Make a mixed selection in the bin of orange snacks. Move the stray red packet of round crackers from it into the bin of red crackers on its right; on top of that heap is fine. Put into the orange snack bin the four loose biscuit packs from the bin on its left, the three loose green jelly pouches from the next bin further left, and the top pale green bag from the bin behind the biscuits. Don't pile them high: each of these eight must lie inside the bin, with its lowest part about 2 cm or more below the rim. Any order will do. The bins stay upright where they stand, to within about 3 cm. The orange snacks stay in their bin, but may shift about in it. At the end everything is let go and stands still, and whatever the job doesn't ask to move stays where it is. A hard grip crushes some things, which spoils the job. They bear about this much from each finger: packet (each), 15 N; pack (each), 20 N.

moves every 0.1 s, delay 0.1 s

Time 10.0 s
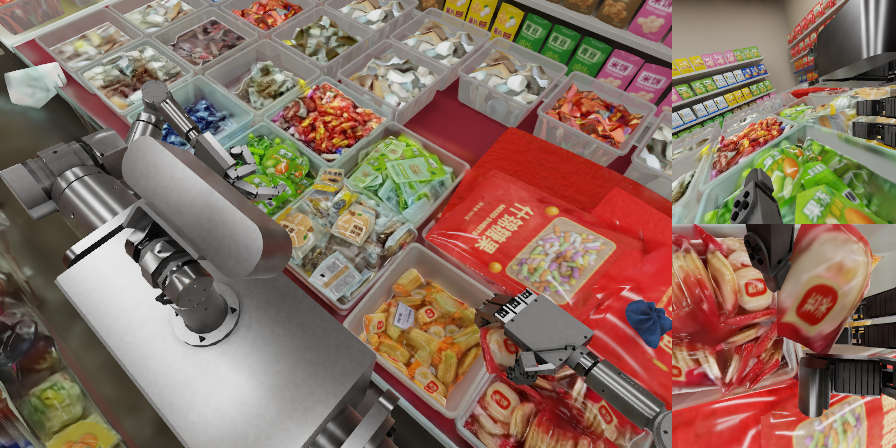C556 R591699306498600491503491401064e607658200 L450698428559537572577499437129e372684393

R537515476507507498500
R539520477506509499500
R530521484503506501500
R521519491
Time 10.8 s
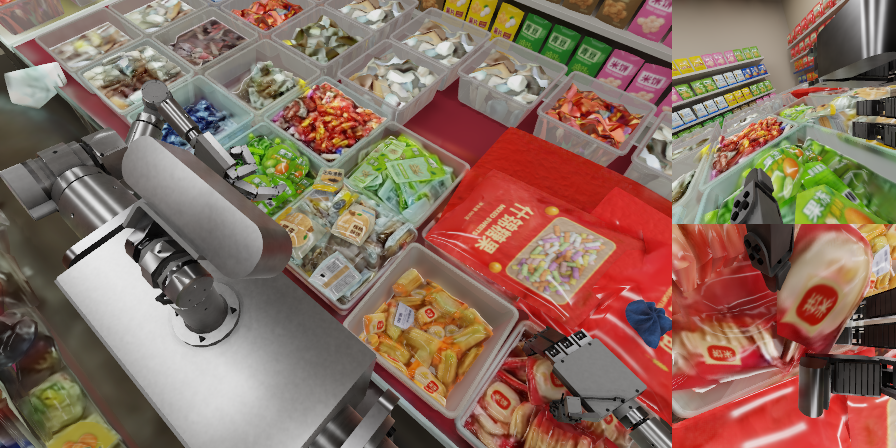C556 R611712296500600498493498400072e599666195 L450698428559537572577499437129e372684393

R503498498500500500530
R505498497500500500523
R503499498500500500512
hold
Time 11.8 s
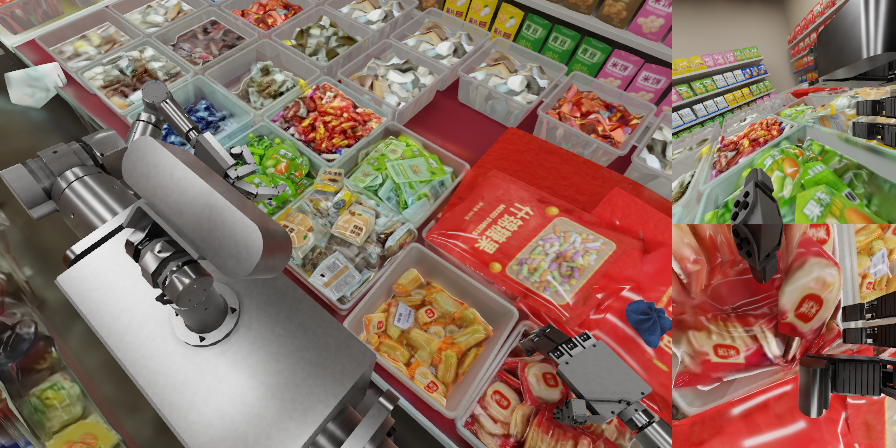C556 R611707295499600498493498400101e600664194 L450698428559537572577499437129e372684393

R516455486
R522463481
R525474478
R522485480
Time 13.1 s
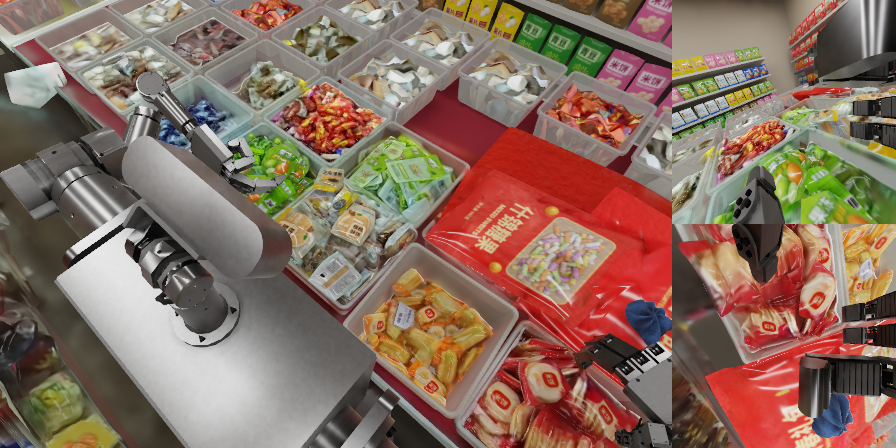C556 R625690284499600499493499400101e604654191 L448691430556542572580498439122e371681397

L492504506485490512500
L495506505484489512500
L498505504486491510500e493487510
L498503504487493510500e492484512
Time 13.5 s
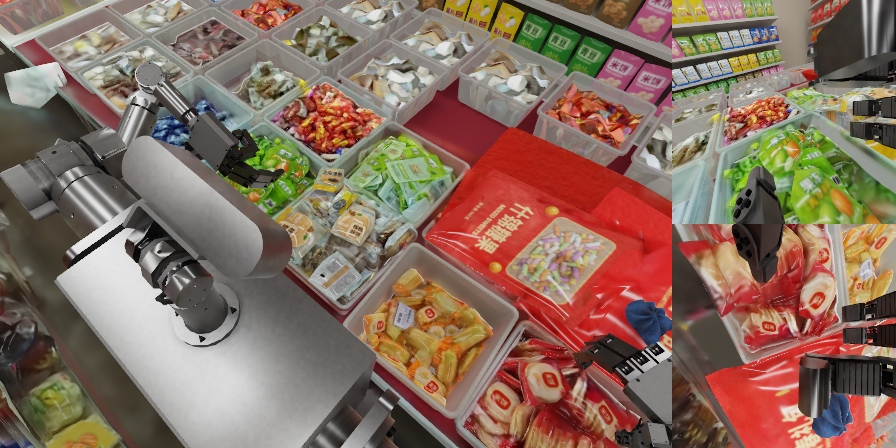C556 R625690284499600499493499400101e604654191 L446693432536566566588500452122e368676401

L498502502490495509500
L499500502493497506500
L500500501496498503500
hold
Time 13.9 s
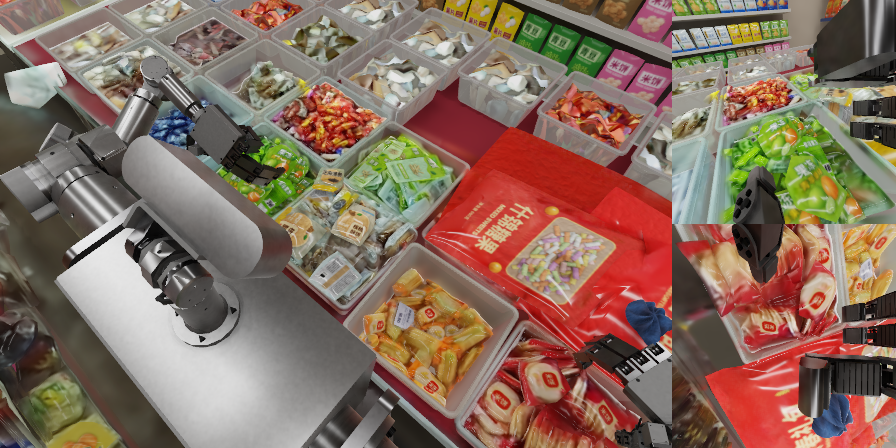C556 R625690284499600499493499400101e604654191 L445694432525576560590504457122e367672404

hold
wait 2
L499500501495498505500
L499501502490496510500
L499501504487494514494
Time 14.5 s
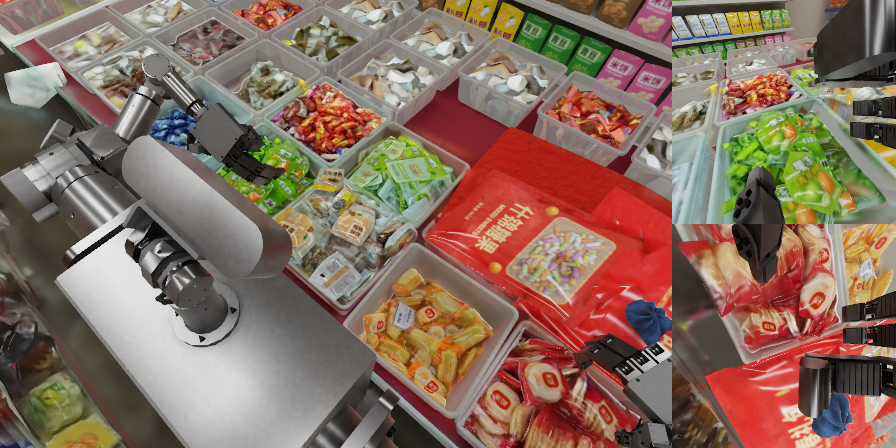C556 R625690284499600499493499400101e604654191 L445694432517582554591507460122e369670407

L498502506484493517494
L497511508486491514500
L496521507490490510500e504495504
L497526504495494505500e500501498
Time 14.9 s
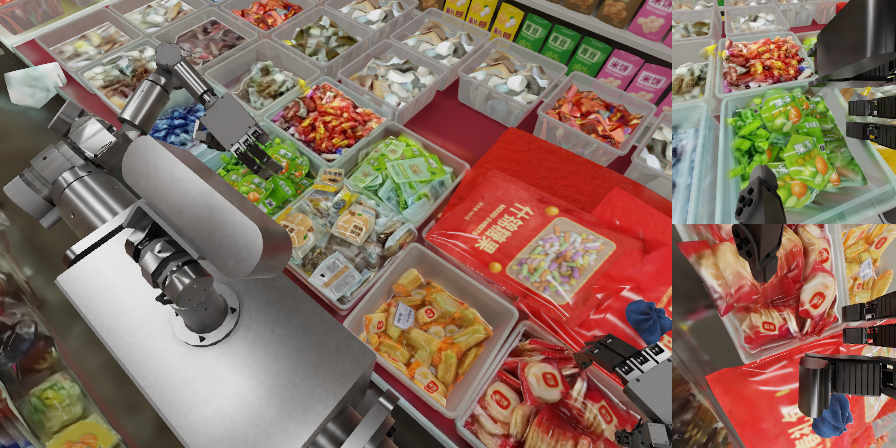C556 R625690284499600499493499400101e604654191 L443699435493593537593519469115e372665411

L499526502
L499515500
L499505499
hold
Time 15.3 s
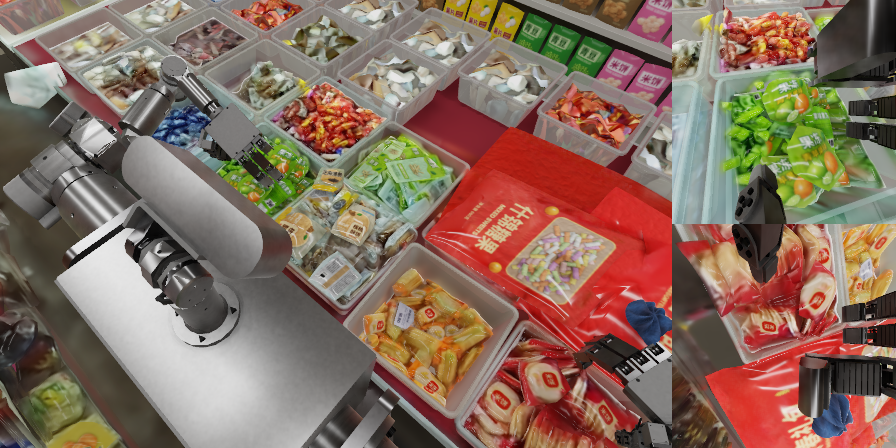C556 R625690284499600499493499400101e604654191 L442706436491593536593521470115e373666411

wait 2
L504512497500506502495
L508524493501511503495
L509528492501511503495
L507530493501509502500
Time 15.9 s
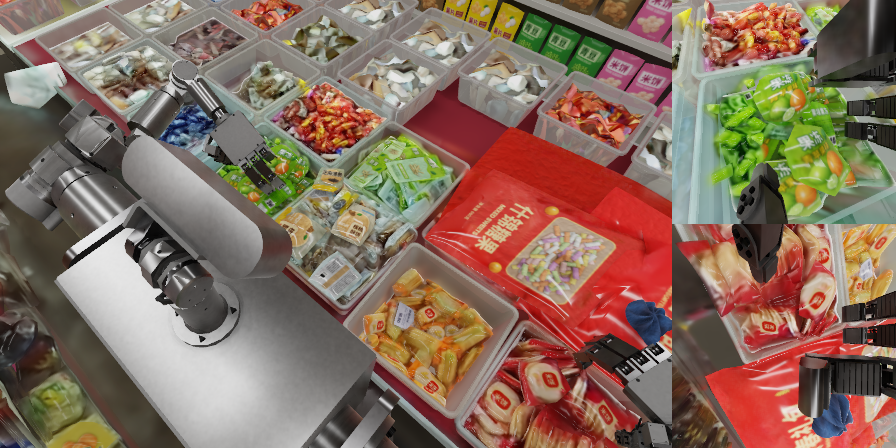C556 R625690284499600499493499400101e604654191 L444714434492592538589524460110e378667412

L504523496500504501500
L501516498
L500513499
L500511499
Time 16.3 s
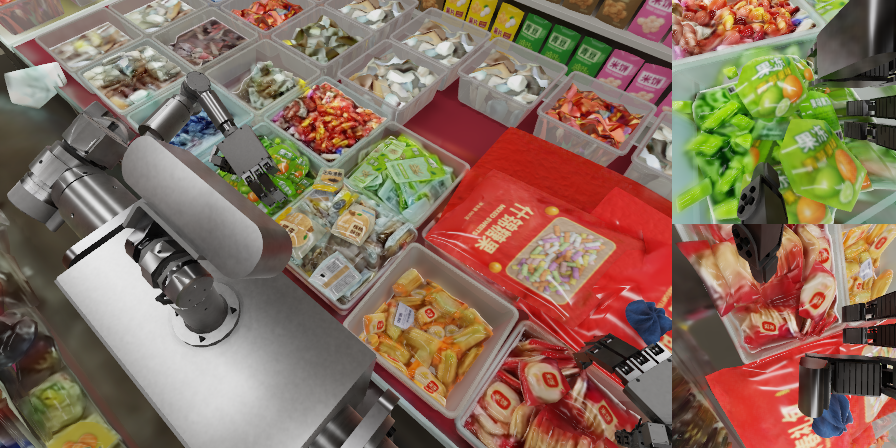C556 R625690284499600499493499400101e604654191 L445722433493592538587524457109e382668412

L500506500e499497501
L500502501e498496502
hold
L501503502
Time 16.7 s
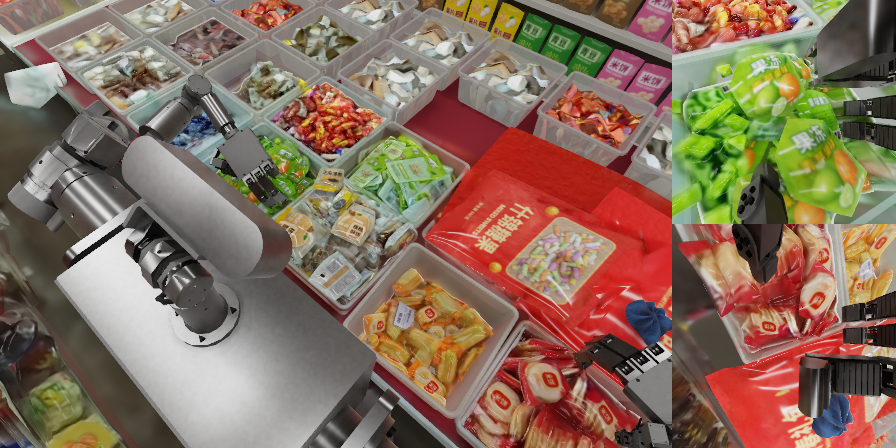C556 R625690284499600499493499400101e604654191 L446722432495593537587523456107e382668412

hold
hold
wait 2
L500501501501501500500
L501501501501503500500
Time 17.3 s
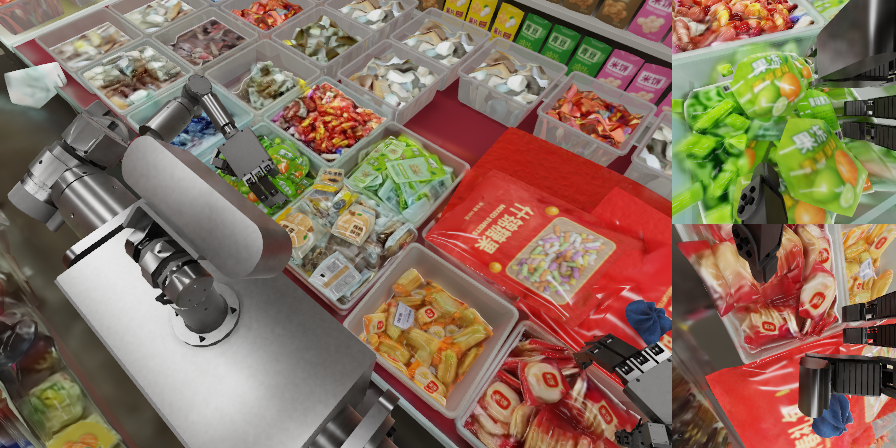C556 R625690284499600499493499400101e604654191 L446722432495592538587523456107e382668412

L501501501500503500500
L501501501500503500500
L501502501500503500500
L500502501500503500500
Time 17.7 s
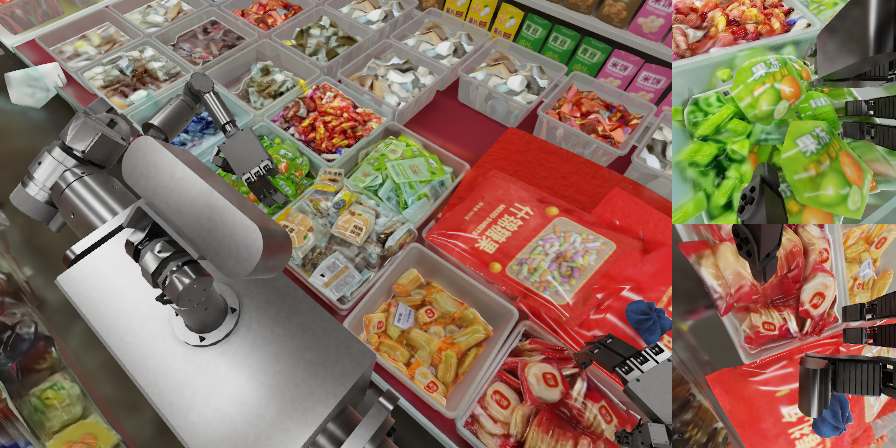C556 R625690284499600499493499400101e604654191 L446722433497592539585523452107e384666413

hold
L500501500500502501500e502492505
L501503501e503492505
L501504502
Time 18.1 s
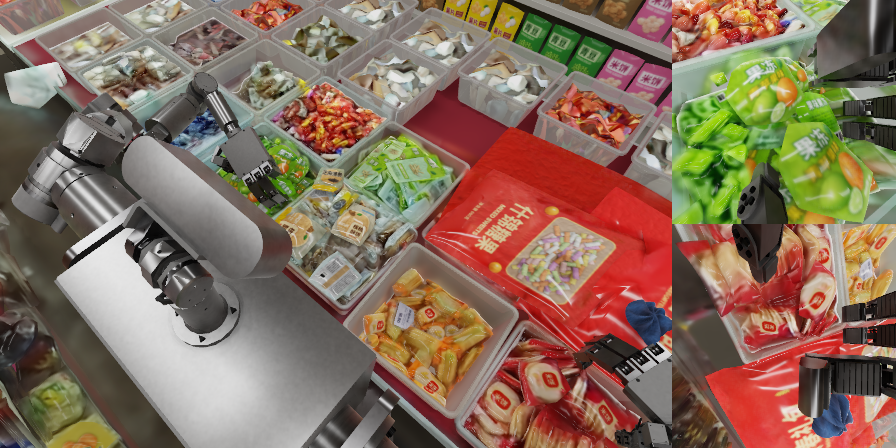C556 R625690284499600499493499400101e604654191 L447723433499592538583522449106e386665414

L500504499500501501495
L500504497501502501495
L500503497502501502489
L501506495502502503489
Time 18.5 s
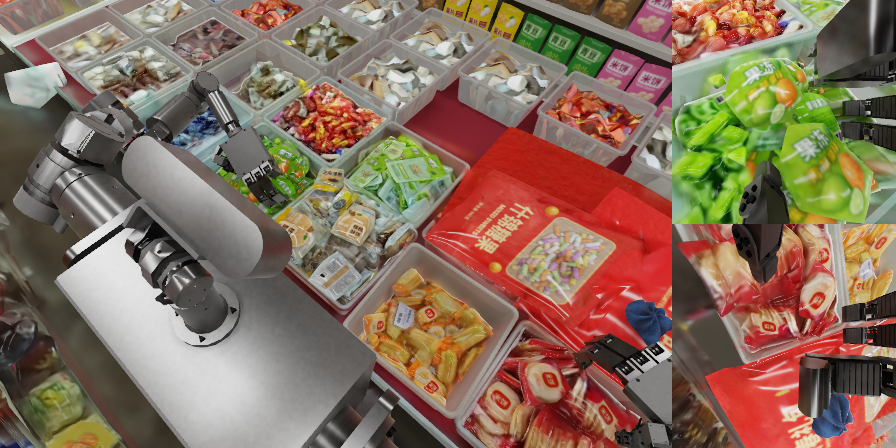C556 R625690284499600499493499400101e604654191 L448723433500592539582522448098e387664415

L500505496502502503489
L500506498502501504489
L499502498501500503489e497495502
L498502500500499502495e496495502
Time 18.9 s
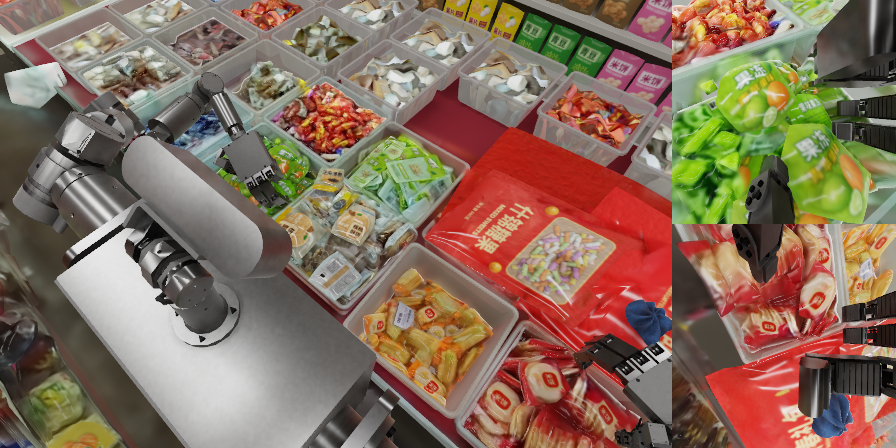C556 R625690284499600499493499400101e604654191 L449723431500591541580525445075e387665414

L498503500500499502489
L496506502500498503489
hold
L499500501500499501496
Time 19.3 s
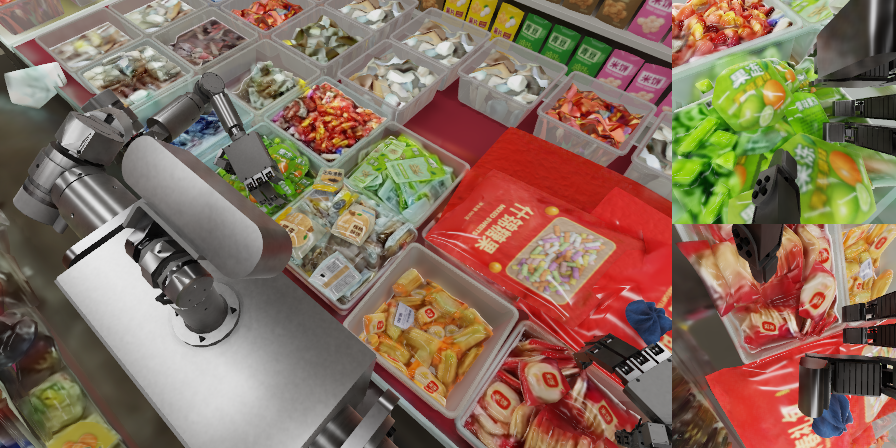C556 R625690284499600499493499400101e604654191 L449723430498591541580526446061e386664415

L499500500500499501492
hold
hold
hold
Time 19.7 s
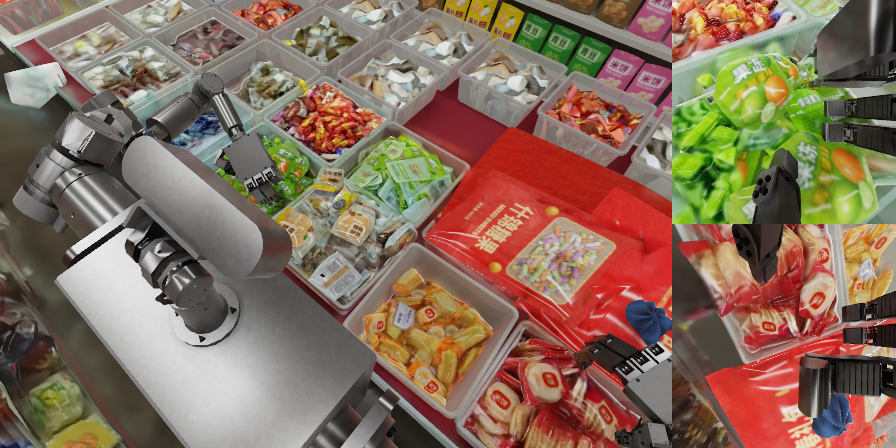C556 R625690284499600499493499400101e604654191 L448724430496591541580528447050e386664415

hold
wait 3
L500492500
L500484500
L500466500
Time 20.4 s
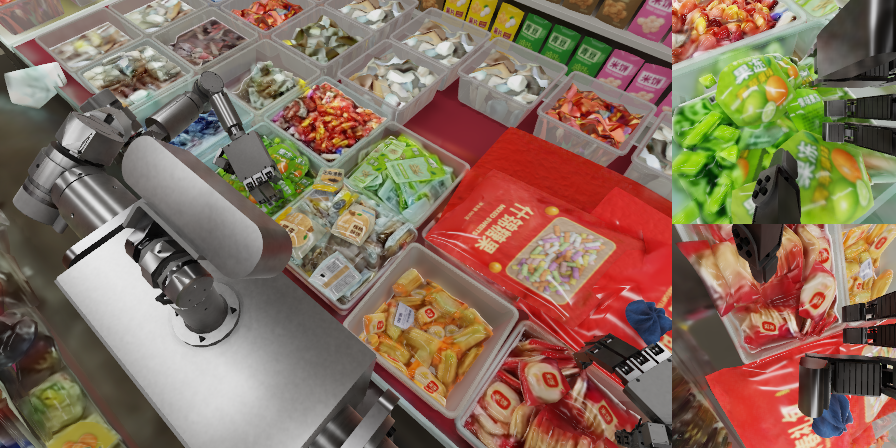C556 R625690284499600499493499400101e604654191 L447721430495591541580528447050e384663415

L500451500
L501449501
L501453501
L501474501e496486506
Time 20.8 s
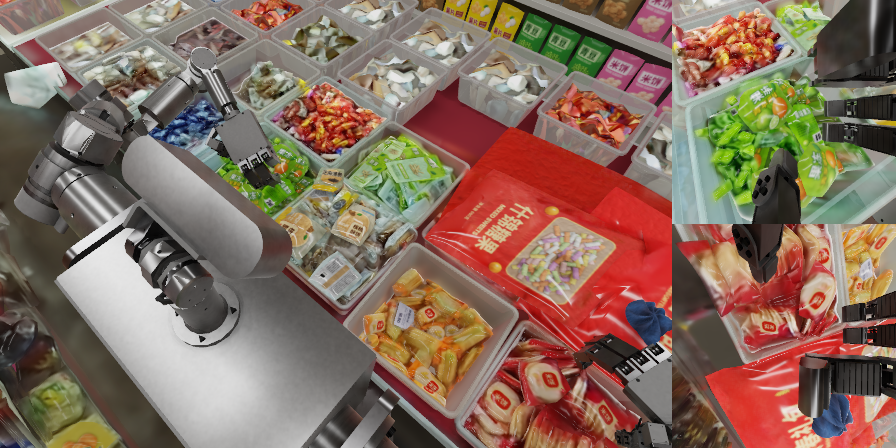C556 R625690284499600499493499400101e604654191 L447701430494591540580528447051e382658418

L501493501e497492503
hold
hold
hold
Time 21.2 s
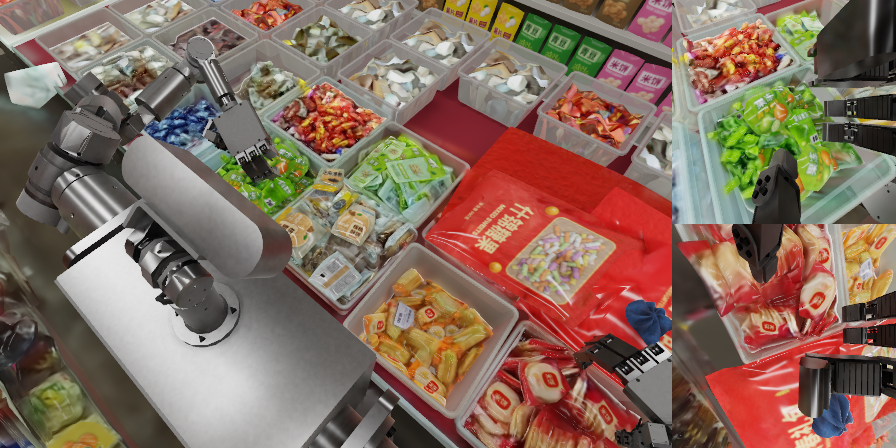C556 R625690284499600499493499400101e604654191 L447699430495591541580528447051e380656418

L497505498499494499510
L494509495497488499510
L492513494495483500514
L492513494494479500511
L492513494494479500513
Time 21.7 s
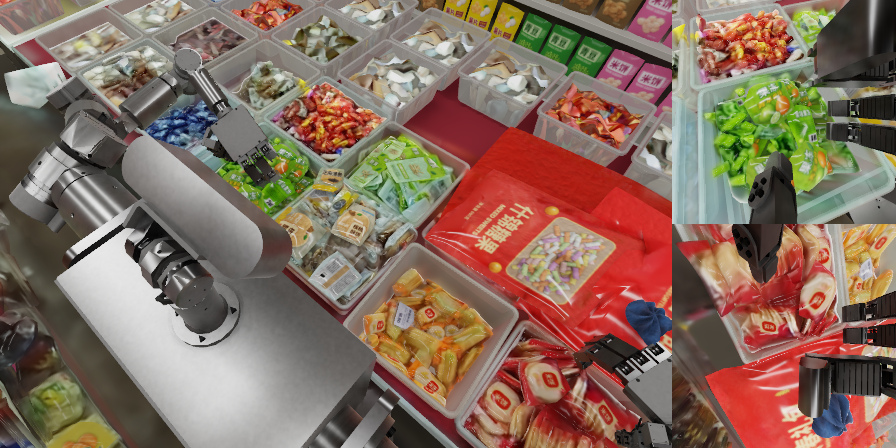C556 R625690284499600499493499400101e604654191 L445703428487594533591524466068e368656414

L493511495494481500509
L494510495494483501509
L495509496495485501506
L495508496497488500508
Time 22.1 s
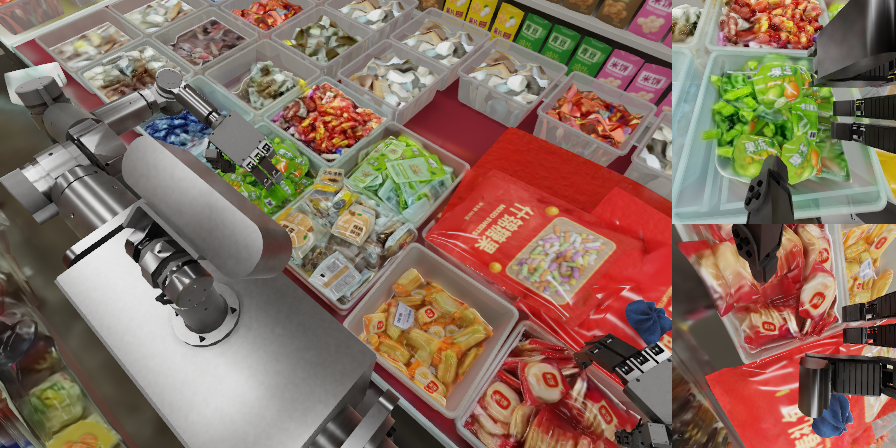C556 R625690284499600499493499400101e604654191 L443707426480596521597522489079e355653409

L496507496497489500506
L496507496496490501507e488514486
L496507496497491501506e492529480
L495510497497488500512
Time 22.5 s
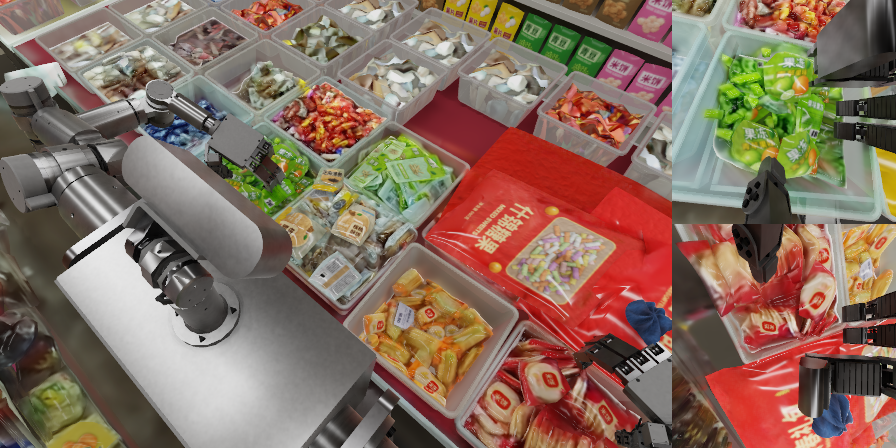C556 R625690284499600499493499400101e604654191 L442709425477596515597523502087e348654404

L494512495496485500510
L494517495497490500507
L494520495499495500500
L497511497e499509490
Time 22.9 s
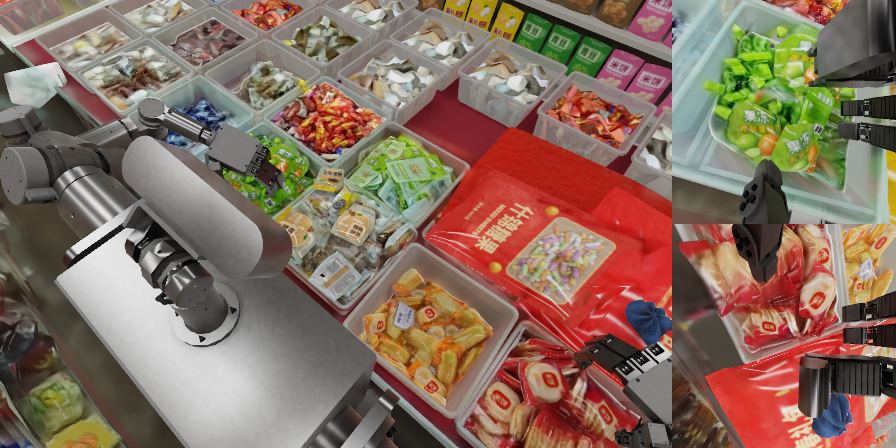C556 R625690284499600499493499400101e604654191 L440715423476597507596523516098e345661396

L499503499
hold
hold
hold
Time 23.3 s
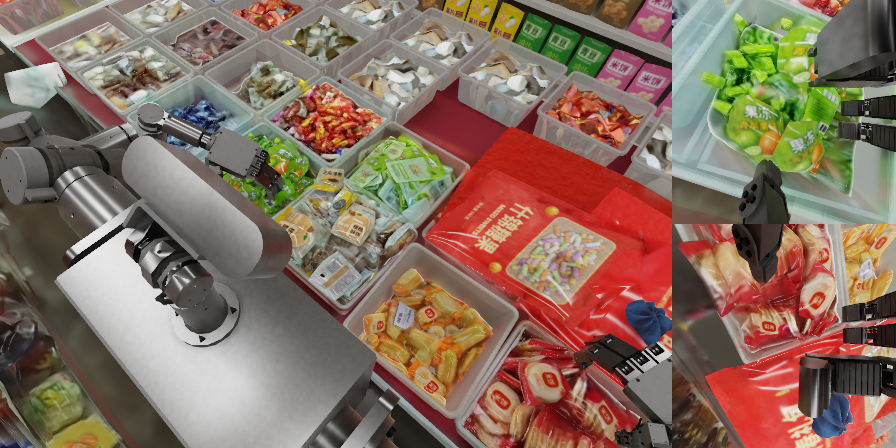C556 R625690284499600499493499400101e604654191 L440716423475597507596523516098e345663394

L498510501499500497500
L496521502499500495500
L496521500499500497500
L499517500
L500514500
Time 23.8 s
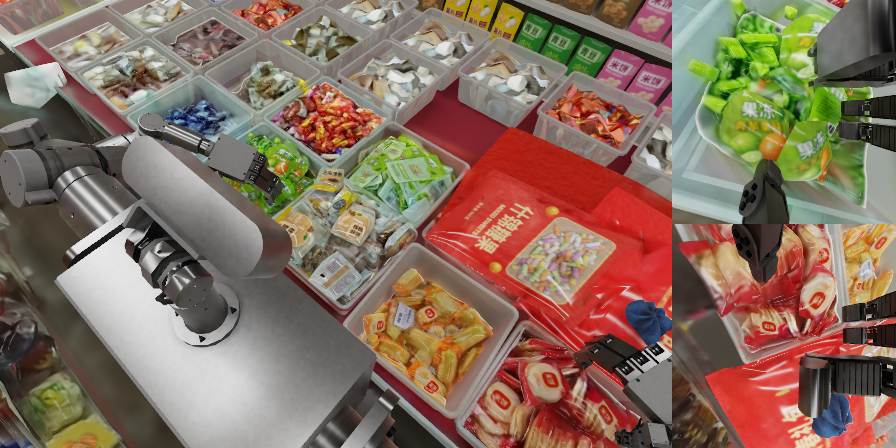C556 R625690284499600499493499400101e604654191 L439724424481598507597518516097e346667392

L500511500
L500506499
L500502499
hold
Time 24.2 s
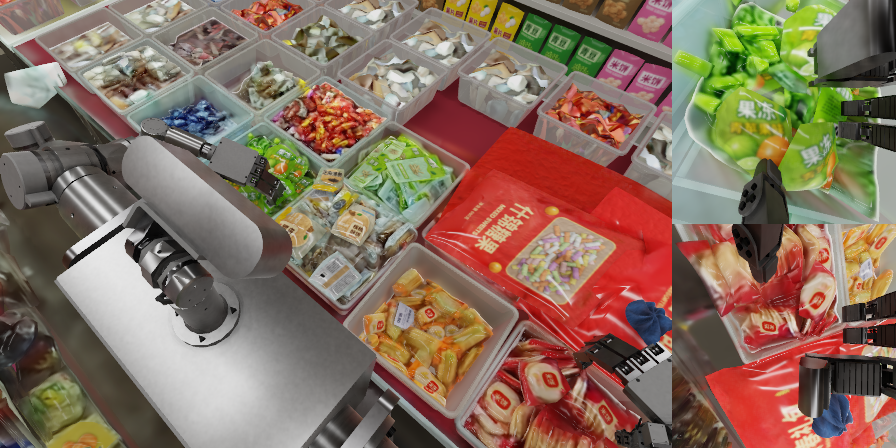C556 R625690284499600499493499400101e604654191 L439726424481598507597517516097e347668392

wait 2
L499502499
hold
L499495499500499502500
L499490500500499503500
L498495498498497503505
L499499497496495502500
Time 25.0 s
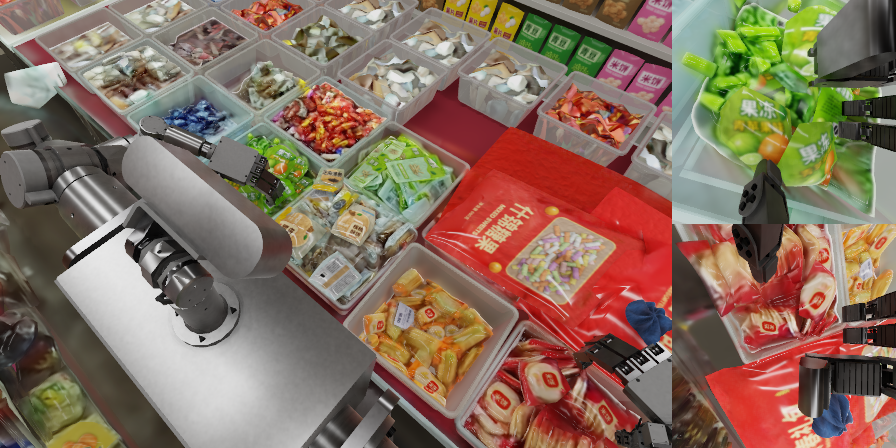C556 R625690284499600499493499400101e604654191 L439724424478597505596521519099e346667391

L499500498497496501500
hold
hold
hold
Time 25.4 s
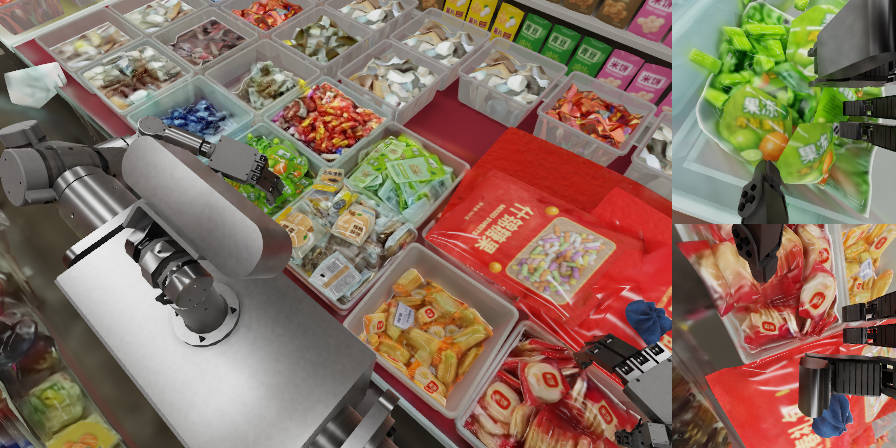C556 R625690284499600499493499400101e604654191 L438724424477597502595522522101e346666392

hold
L498502501497505498505
L496503503495509497505
L497505502497506498500
L500507501
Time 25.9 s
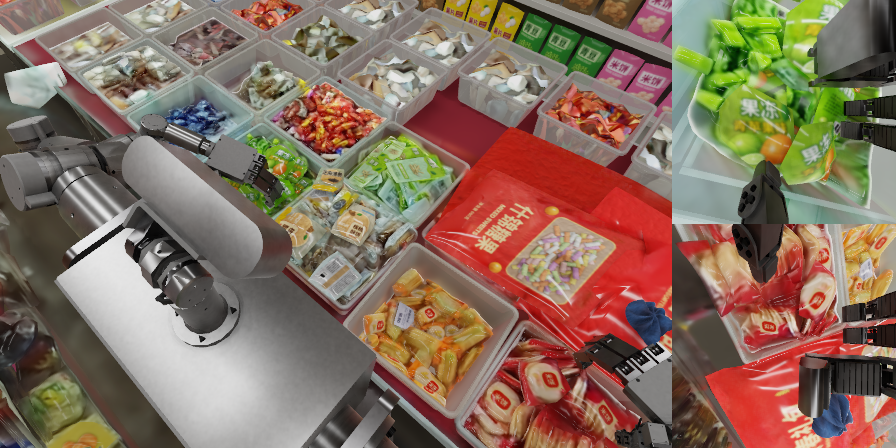C556 R625690284499600499493499400101e604654191 L437725424480598500597520513104e349667394

L501507500
L500507500e505508496
L499505501e504507497
L499502501
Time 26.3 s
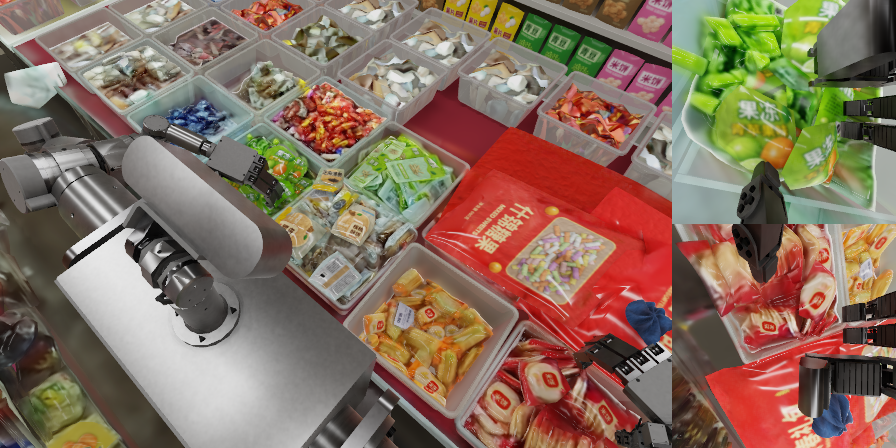C556 R625690284499600499493499400101e604654191 L438727424481598500597519512104e350668394

hold
L499502500
L500502500
L499502501
L499502501
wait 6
L498501499501501501495
L496500497502502501495
L495501497503502501489
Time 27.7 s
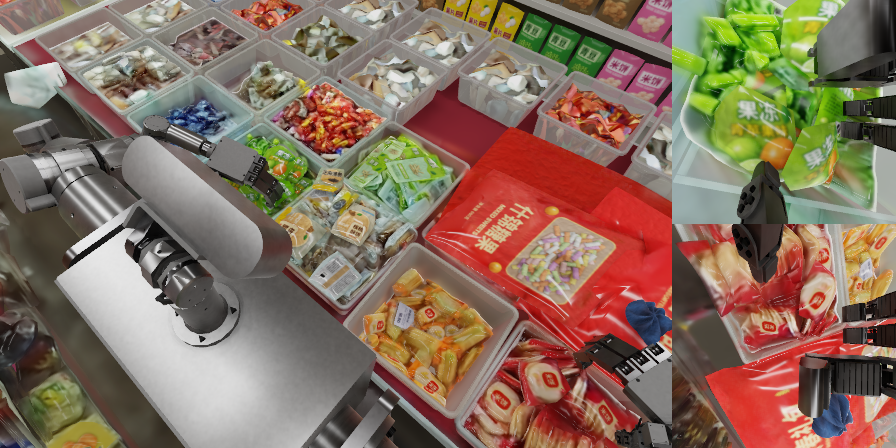C556 R625690284499600499493499400101e604654191 L438727424481598502598518512102e350668394

L495503496502502501489
L496503496502502501489
L495503496502503501495
L497502498501502501489
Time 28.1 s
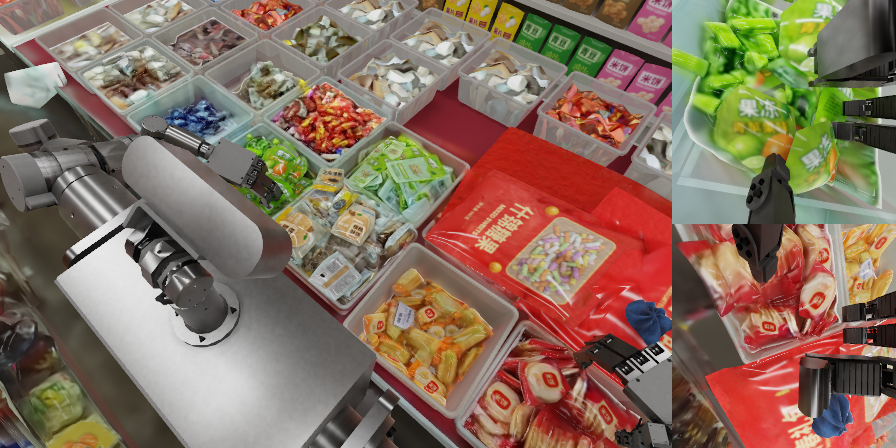C556 R625690284499600499493499400101e604654191 L437726423481598506598518509081e349668393

L498502499500500501489
L499502499500500500496
L499501499499500500495
L499501500499500501506
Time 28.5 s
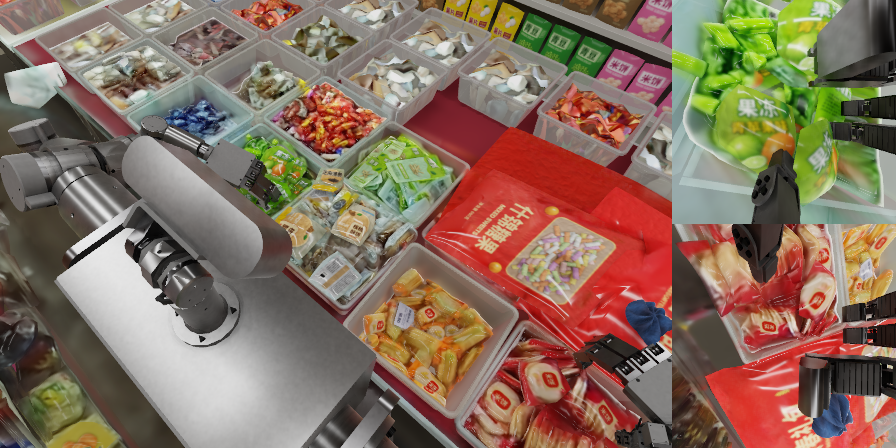C556 R625690284499600499493499400101e604654191 L436727422481598506598518508067e349667393

hold
hold
hold
hold
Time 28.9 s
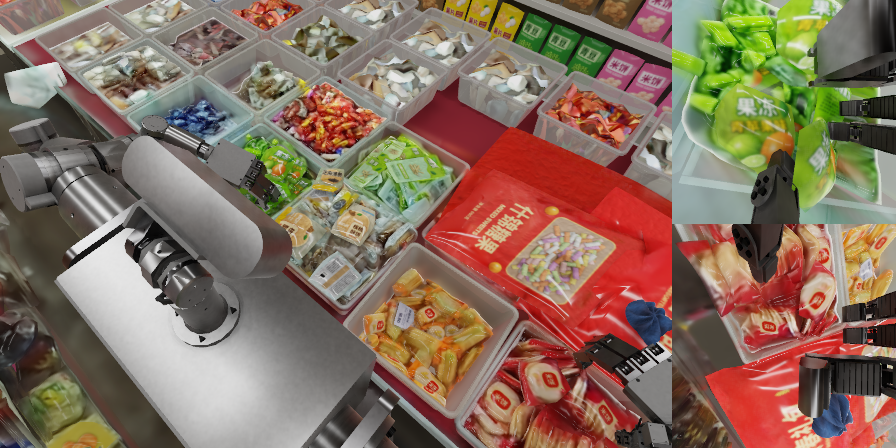C556 R625690284499600499493499400101e604654191 L436727422481598505598519508066e349667393

hold
L499502500501499500495
L499502500501499500495
L499502500500500501496
L499501501500500501495
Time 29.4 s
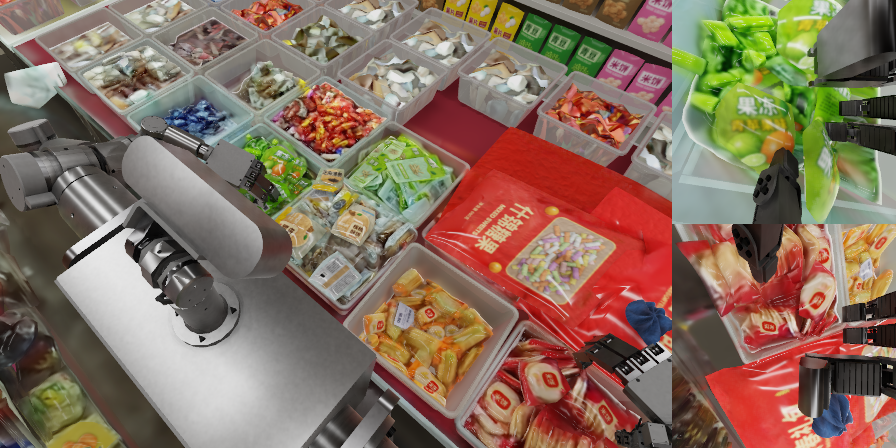C556 R625690284499600499493499400101e604654191 L436727422481598506598518508051e349668393

L499501501500500500506
hold
hold
hold
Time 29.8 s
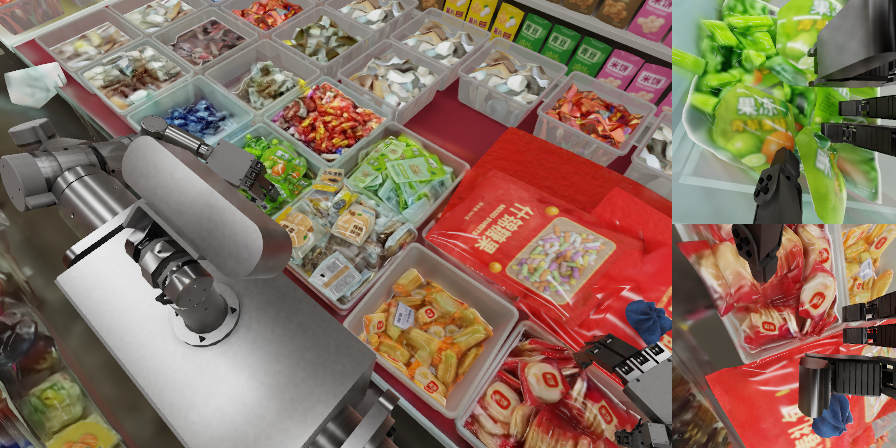C556 R625690284499600499493499400102e604654191 L436727422481598505598518508054e349667393

hold
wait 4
L501498502
L503494504
L506489507
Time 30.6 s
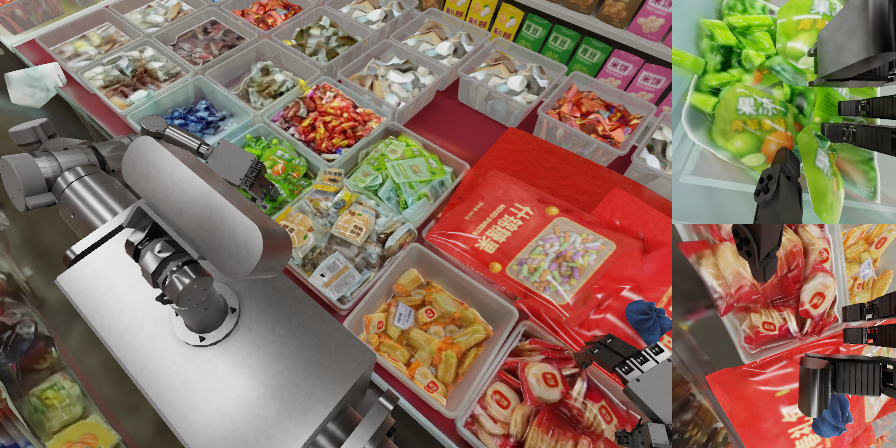C556 R625690284499600499493499400102e604654191 L437726422481598505598519508053e349667394

L508486509
L514475514
L519465518
L519466518
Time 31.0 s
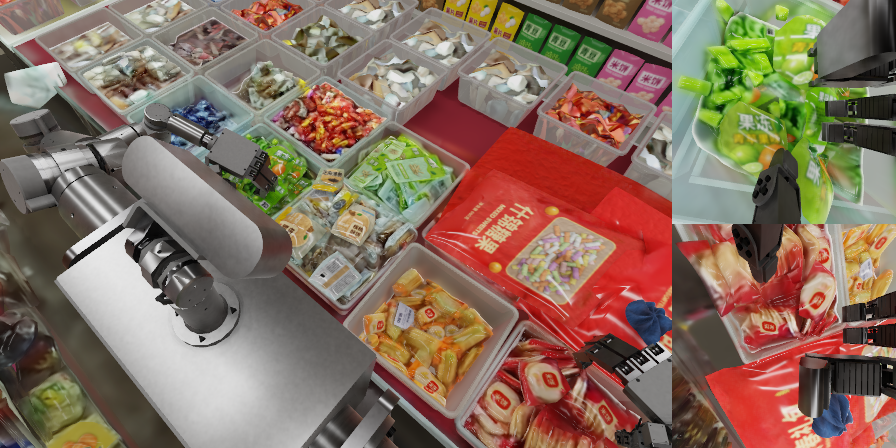C556 R625690284499600499493499400102e604654191 L441716428479598504598520509050e351664399

L516472516
L509485509
L503495504
hold
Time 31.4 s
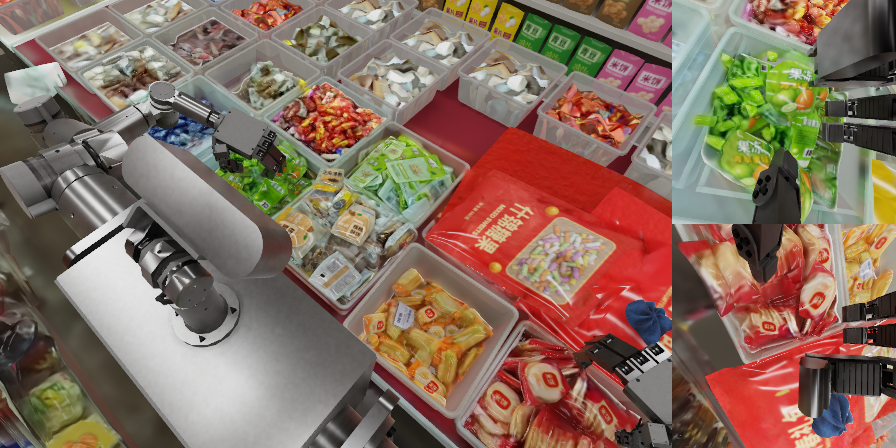C556 R625690284499600499493499400102e604654191 L445709432480598505598520509050e354661404

hold
hold
L496500493502507500514
L493500486504514500514
L492500483506521500521
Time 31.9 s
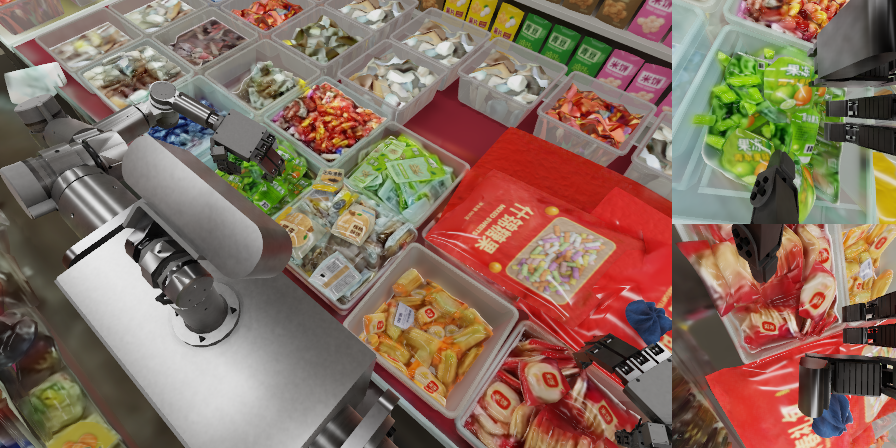C556 R625690284499600499493499400102e604654191 L444709428480598509598520499062e356660406

L491499483508525500516
L492498484507524500519
L493499484506522500514
L494499486505517500516
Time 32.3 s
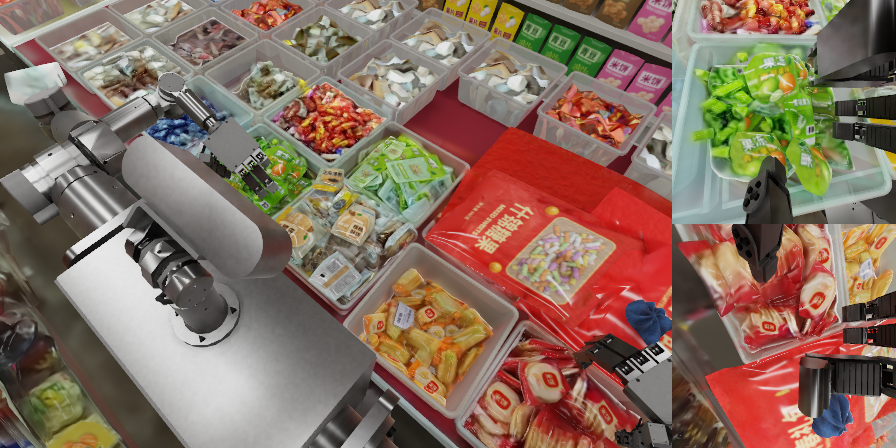C556 R625690284499600499493499400102e604654191 L440709421486595526592523468088e360659409

L494499488504513500511
L497499494502506500505
hold
hold
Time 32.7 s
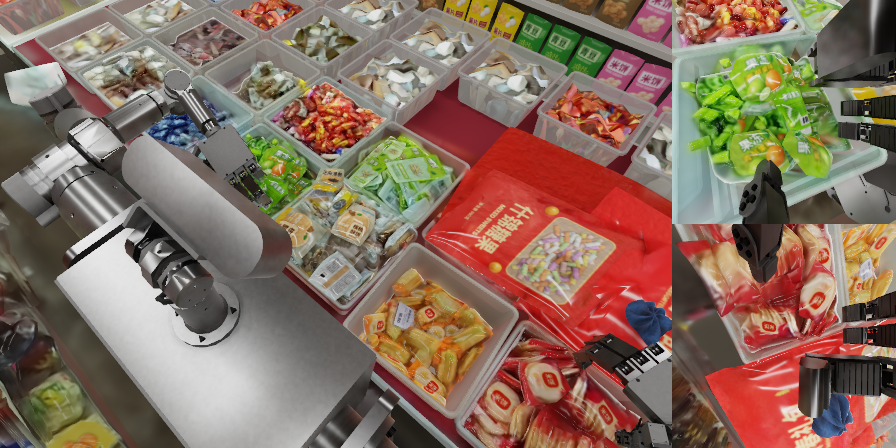C556 R625690284499600499493499400102e604654191 L438709419488595530588524459097e361659409

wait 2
L498515498497496499495
L496530497495491499495
L496530497496494501492
L498523498499498501494
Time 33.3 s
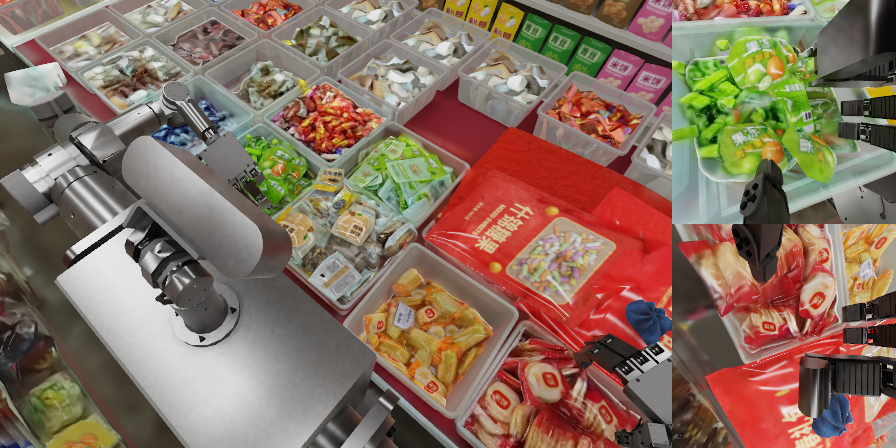C556 R625690284499600499493499400102e604654191 L437718418486596525591522464089e360662407

L500516499
L500513500
L502507498499501499495
L503503495498501498495
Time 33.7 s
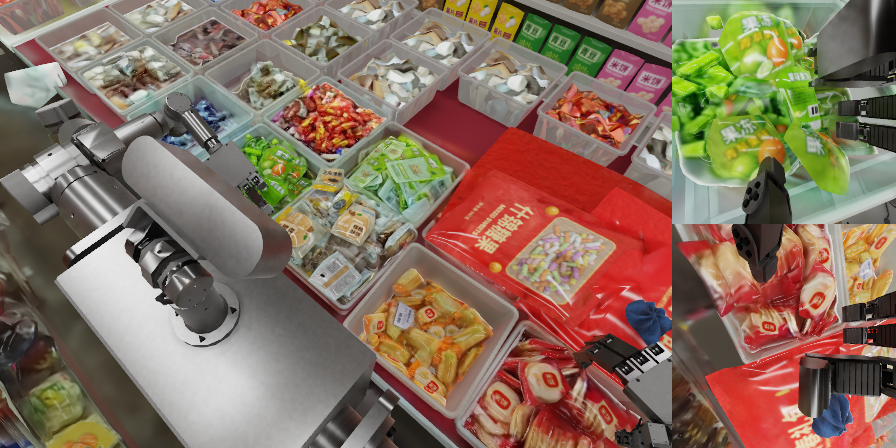C556 R625690284499600499493499400102e604654191 L437723417487596525591521464086e362665405

L504501494498501498491
L504501494498502498491
L504502494498502498491
L504502495498502498491
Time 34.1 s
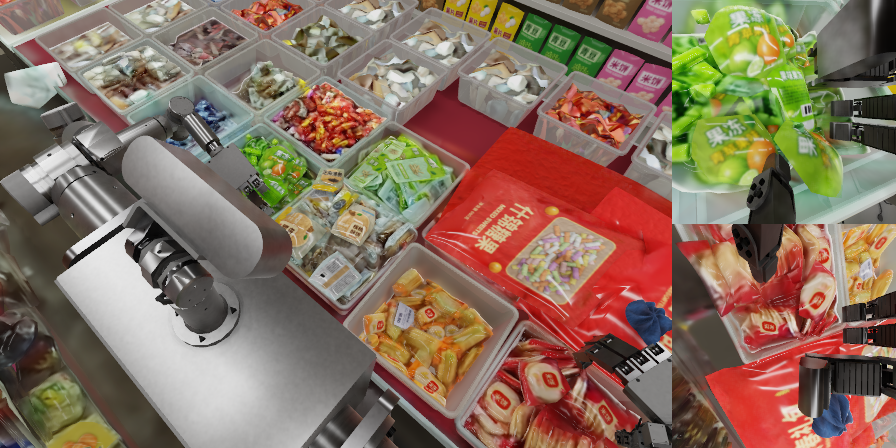C556 R625690284499600499493499400102e604654191 L439724415491597522591518462071e364667405

L504502495498502498491
L504502495498503497491
L504503495497504497491
L504503495497504498491
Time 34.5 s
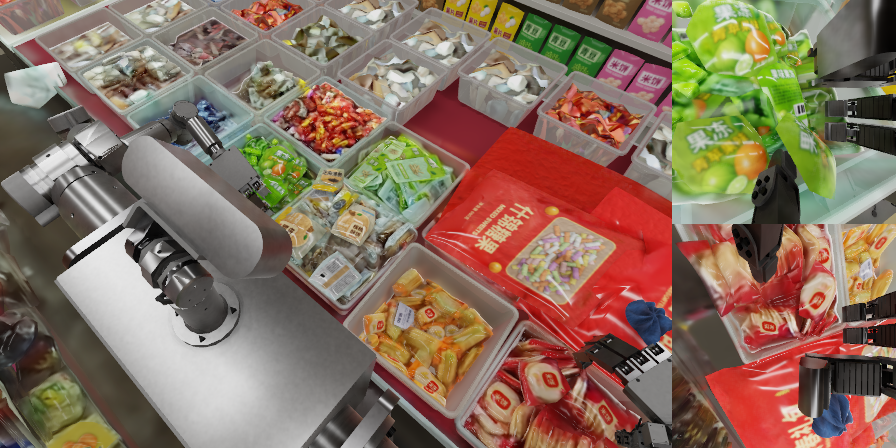C556 R625690284499600499493499400102e604654191 L440725413495598519589513457054e367669405

L503501497499502499495
L501500499500501499491
L499500500500500500491
L500500500500500500491
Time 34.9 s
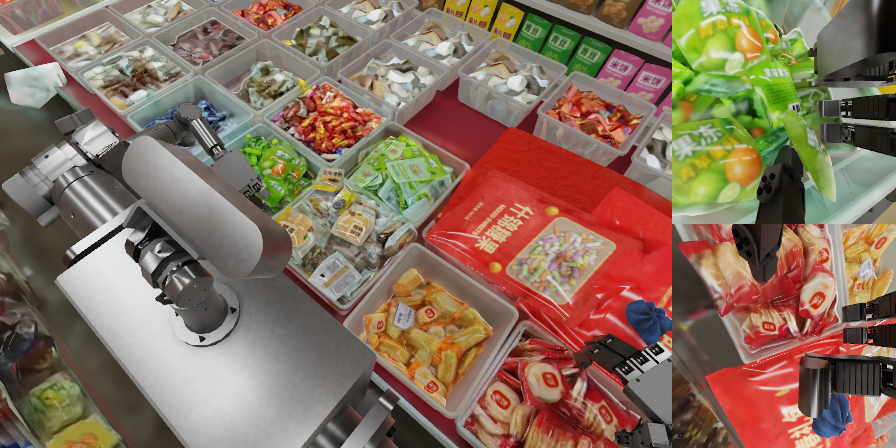C556 R625690284499600499493499400102e604654191 L441726412497598518589511455032e369670405

L500500500500500500491
L500500500500500500491
L500500500500500500491
L500500500500500500491
